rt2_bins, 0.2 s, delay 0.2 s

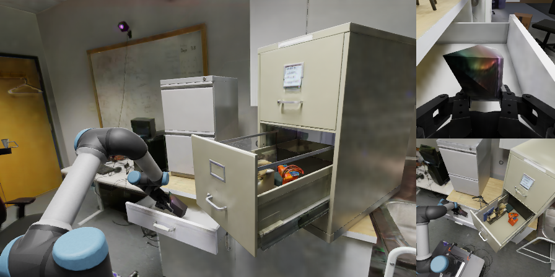R 569 211 -50, 4 -88 -46, -100 -5 0, 34. Camera -202 -540 591, 82 52 -22, 52 -85 -5

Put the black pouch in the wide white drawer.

0 128 128 118 128 128 128 254
